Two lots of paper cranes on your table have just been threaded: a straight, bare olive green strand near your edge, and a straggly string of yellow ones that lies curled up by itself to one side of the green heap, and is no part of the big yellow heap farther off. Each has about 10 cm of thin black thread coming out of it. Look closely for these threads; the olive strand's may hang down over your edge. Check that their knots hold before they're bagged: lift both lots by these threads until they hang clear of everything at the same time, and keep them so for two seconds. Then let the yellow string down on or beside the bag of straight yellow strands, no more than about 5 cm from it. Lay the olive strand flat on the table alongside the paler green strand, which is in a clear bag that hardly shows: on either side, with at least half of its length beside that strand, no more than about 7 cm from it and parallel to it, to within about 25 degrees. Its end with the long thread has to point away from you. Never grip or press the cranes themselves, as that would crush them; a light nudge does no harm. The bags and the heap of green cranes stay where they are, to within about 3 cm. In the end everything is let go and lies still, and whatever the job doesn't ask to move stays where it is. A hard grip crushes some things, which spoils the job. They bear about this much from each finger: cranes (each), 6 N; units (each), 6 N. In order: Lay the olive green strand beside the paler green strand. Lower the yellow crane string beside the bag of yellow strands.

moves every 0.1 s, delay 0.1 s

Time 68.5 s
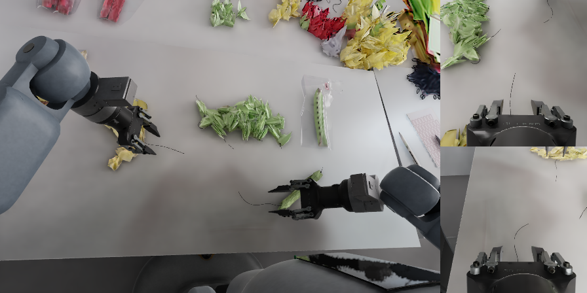C566 R567671282435576503503500600047e680601217 L497670315551586494485501401047e426605234

L505504506499507501500
L500503503500503501500e497489510
L501501502e494488505
L497500500
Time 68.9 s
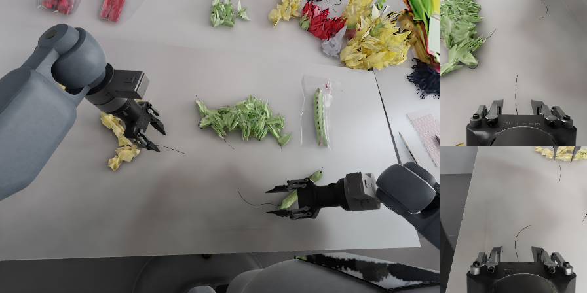C566 R566671282435576501502500600047e679603219 L499672317549586489477500403047e428605242

hold
hold
hold
R499502500500500500471 L502501500500500500472
R497504500500500500471 L504503500500500500472
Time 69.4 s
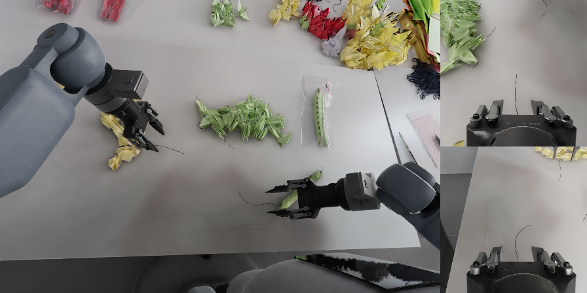C566 R566671282436576501502500600043e679603219 L498672317549587489477500403043e427604242

R496504500500500500480 L505504500500500500481
R496504500500500500494 L505504499500500500494e494486506
R497505500 L505505499e493482507
R497505500 L501504500
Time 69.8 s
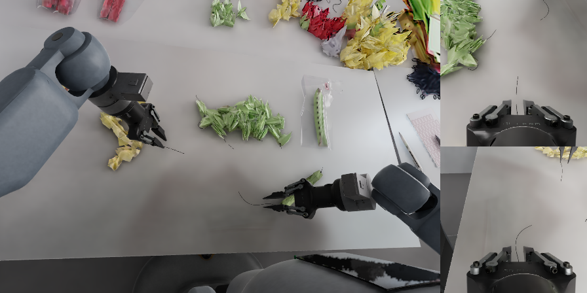C566 R564673282436577501501500600019e678605219 L501673317549586489477500403019e427602243

R496504500 L504504500
R496504500 L504504500
R496504500500499500500 L505504500e498490507
R497504501 L503503499e496486507
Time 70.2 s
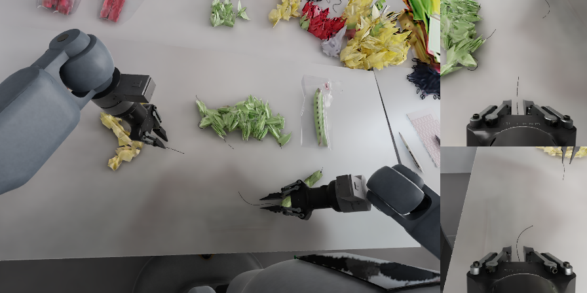C566 R563675281436577501501500600019e677607219 L502674317549586489477500403019e426600245

R498503501 L498501500
R499503500
R499502500
R498502501e501498503 Le498490505
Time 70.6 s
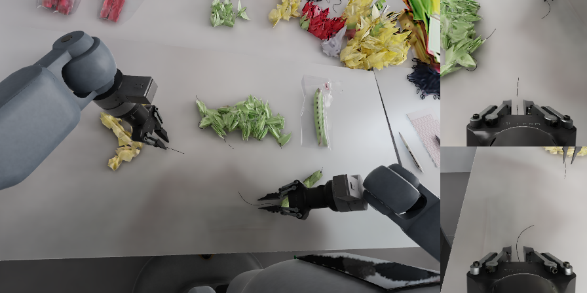C566 R562676281436577500501500600019e676608220 L502675317549587489477500403019e425596246

R498503501e501498504 Le497488506
R499503501 L497500501
R499503500
R499502501
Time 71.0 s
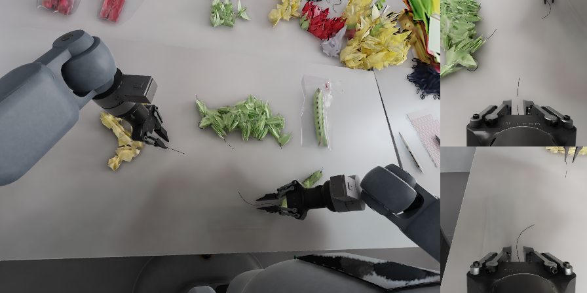C566 R562677281436577500501500600019e676608221 L502675317549587489477500403019e424594247

R498502501
R498502501 Le497489506
R500500500 L500500500
R500500500 L500500500
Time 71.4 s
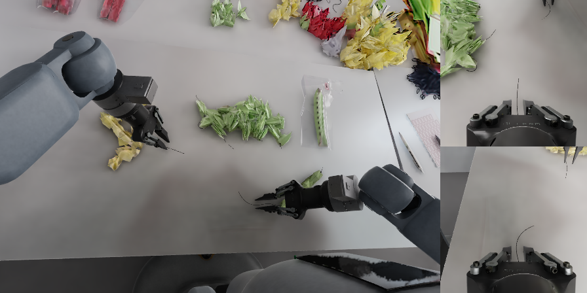C566 R561678282436576500500500600019e676609221 L502675317549586489477500403019e423592247

hold
L502500499
R500501500 L502500499
R500502500 L502500499
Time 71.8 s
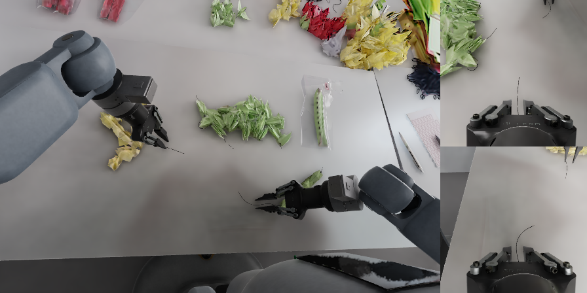C566 R561678282436576500500500600019e676609221 L502675317549587489477500403019e423592248

R500503500500500500490
R500503500500500500490
R501504499499500500485
R501504498499500500490
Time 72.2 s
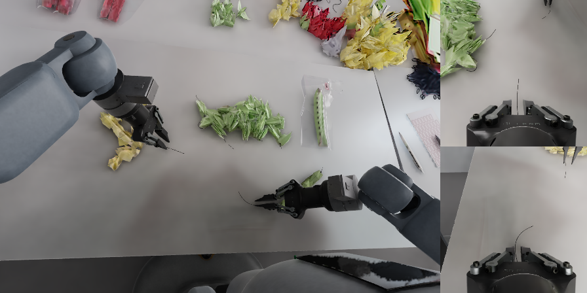C566 R561678282435576501501499600007e676609221 L503675317549587489477500403019e423591248

R501503498
R501503498 Le499495501
R501499498 Le498494502
R501495498
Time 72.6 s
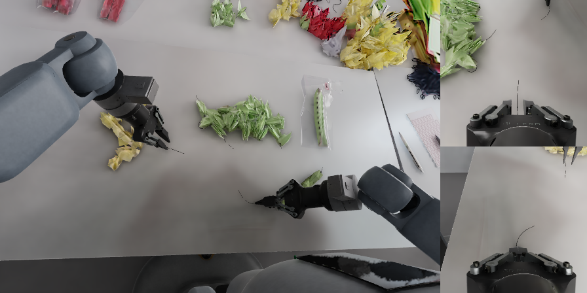C566 R561678282435576501501500600000e676609221 L503675317549587489477500403019e423591248

R504492500
R505491503
R505493503
R503494502
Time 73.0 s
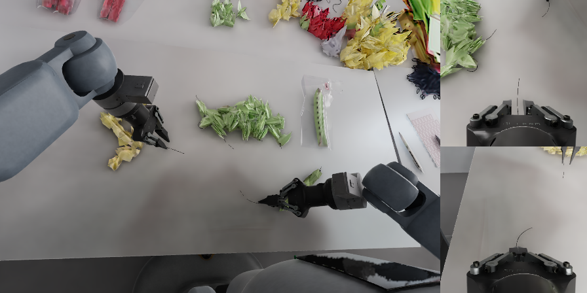C566 R562676283436576500501500600000e677607222 L503675317549587489477500403019e423590248

R502494501 Le498492503
R502493502 Le498491503
R502493502
R502494502
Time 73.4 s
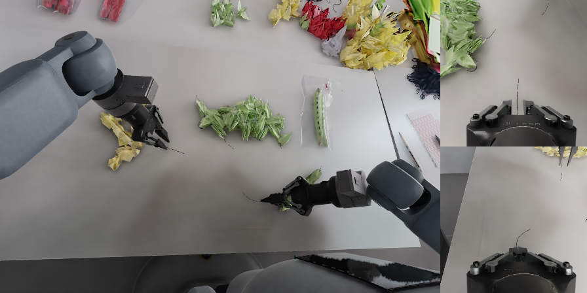C566 R563674283435576500501501600000e678606222 L503675317549587489477500403019e423588249

R502495502e504493504
R501497501e504494504
hold
R499498499
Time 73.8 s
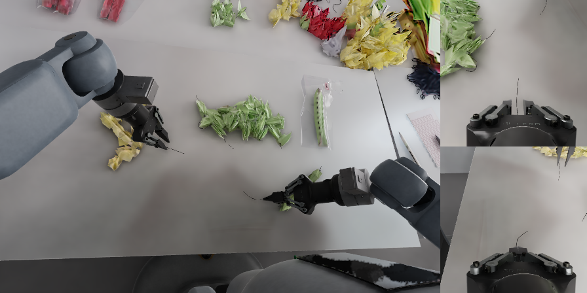C566 R564673284436577500501501600000e679604223 L503675317549587489477500403019e423588249

R499498500
R499498500
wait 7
L500503500
L500505500
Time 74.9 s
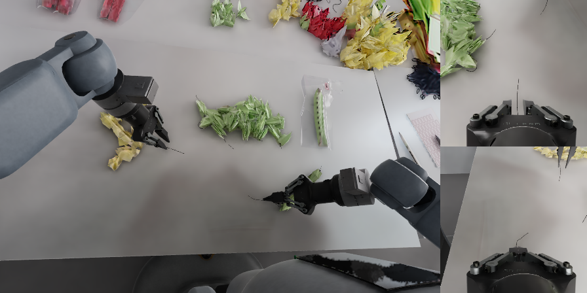C566 R564672284435576500501500600000e679604223 L503675317549587489477500403019e422588249

L500505499
L501506499
L502507499
L501506499
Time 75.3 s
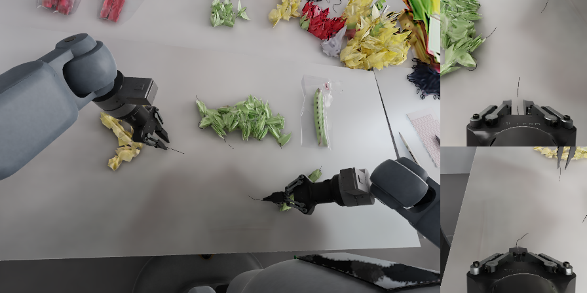C566 R564672284435576500501500600000e679604223 L503676317549587489477500403019e423588249

L501505499
L501504500
L501505499e501496505
L501505499e500496505
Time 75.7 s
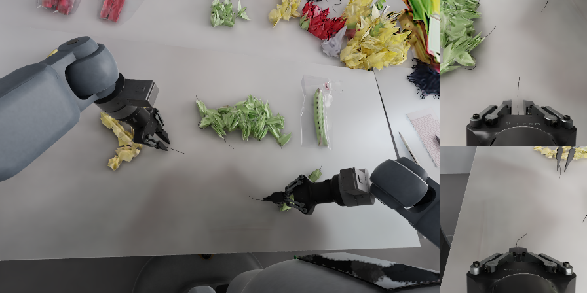C566 R564672284435576500501500600000e679604223 L503678317549586489477500403019e423589250

L500504499
L500500500
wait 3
L500501500
L500502500
L500503500500500500490
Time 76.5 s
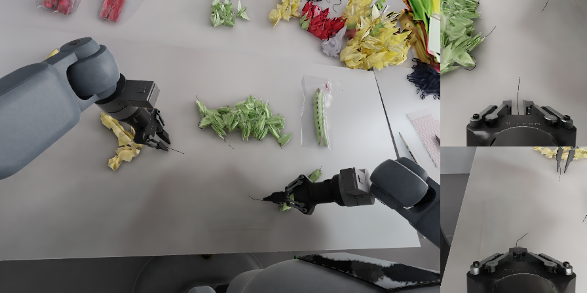C566 R564672284435576500501500600000e679604223 L504678317549586489477500403019e423587250

L500504500500500500490
L500504499500500500485
L500504499500500500490
L500503499
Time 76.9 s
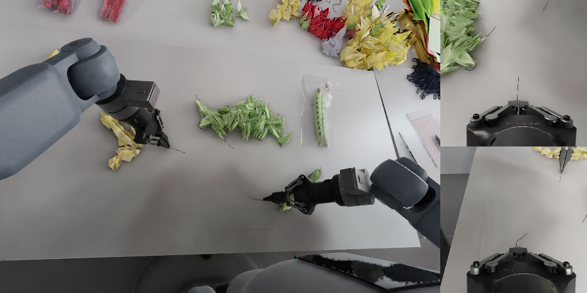C566 R564672284435576500501500600000e679604223 L504679317549586489477501403002e423588250

L500503499
L499499499
L499495499
L497492502
L495489507
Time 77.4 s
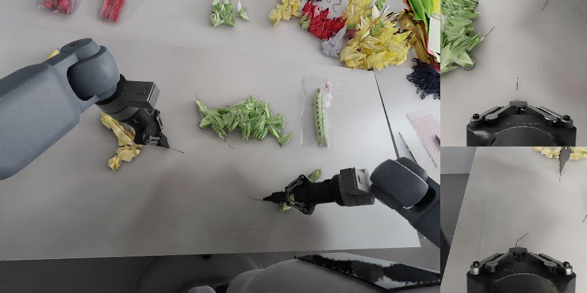C566 R564672284435576500501500600000e679604223 L503678317549586488477500403000e423587250

L494486510
L494485509
L496490506
L498496503
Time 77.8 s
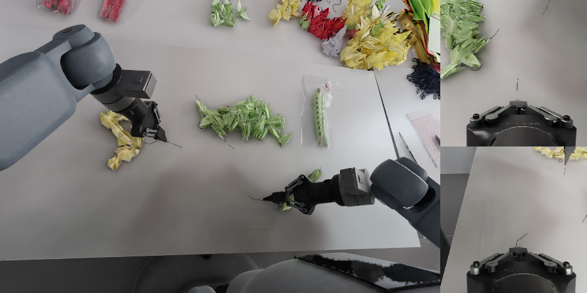C566 R564672284435576500501500600000e679604223 L502673319549587489477500403000e423586251

hold
hold
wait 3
R502498501 L498498501
R503496501 L497497501
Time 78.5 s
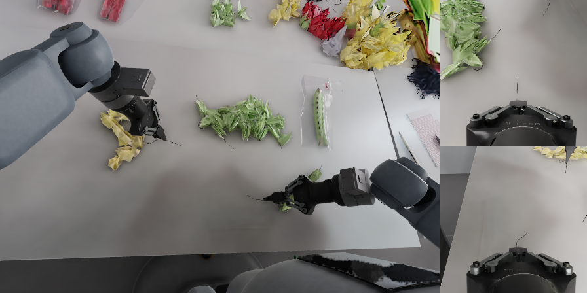C566 R564672284435576500501500600000e679604223 L501673320549586489477500403000e422586251

R507493502500501500500 L495493502500498500500
R510490502500502500500 L494491502500497500500
R514486504501503501500 L492487502500496500500
R516482504501503501500 L492484501500496499500
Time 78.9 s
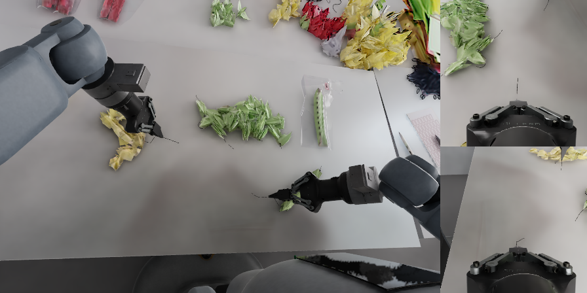C566 R567668285435576502503500600000e681599222 L499670320549586490480500402000e421584249

R522479505500504500500 L488480502500495499500
R524475507500504501500 L486479503500494500500
R527473508501504501500e516445496 L485476504500493500500
R529471508501505501500e511453487 L485474504500492499500e492484487
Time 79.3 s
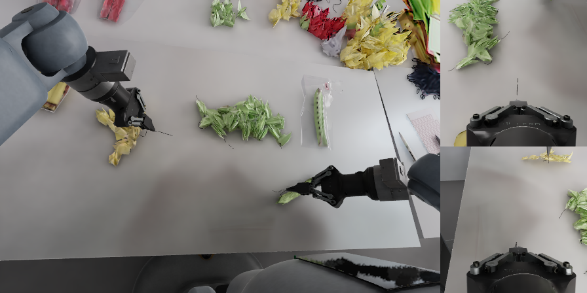C566 R576658289433574507509499600000e686587218 L493662321551586494488500401000e419580245

R529472506500505500500 L484473505500492499500e493484487
R529472505499505501500 L484474505500493500500
R529469509500506502500 L486474504500493500500
R530469511501507502500 L485473505501492499500
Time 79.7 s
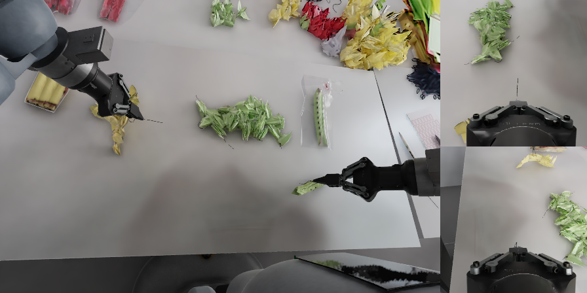C566 R587645291432573511515499599000e687580208 L487651323552585499500500400000e416575240

R530469511500507501500 L485473505501492499500
R529469511500506501500e494504484 L485473506500492499500
R529468512501506502500 L487472506500493499500
R530469510500507502500 L485473506500492500500
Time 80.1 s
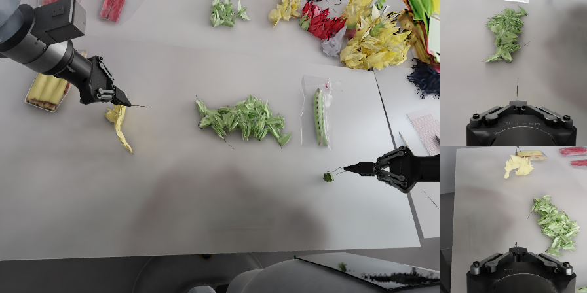C566 R599631296432571517523498597000e684584199 L481640325553584506511500401000e414571235

R528470510500506502500 L485474506500492500500
R526472510500505501500e502489495 L487476506501493499500
R523475509500505501500e503484496 L489479505501494499500
R521481506500505501500 L489482504500495500500
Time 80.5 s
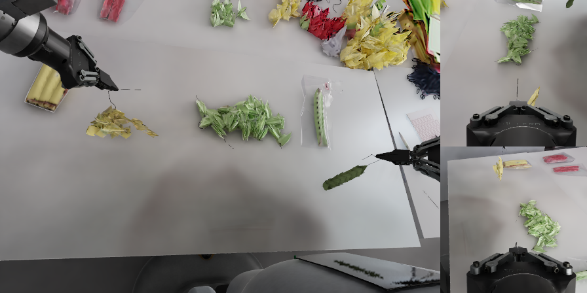C566 R609619299431569523530499595000e683584196 L475629328553584512522500402000e413569231

R516485505500504501500 L492486503500496500500
R513487505499503501500e503486498 L493489503500497500500
R509490503e504482498 L495493502
R508497502 L497495502500498500500
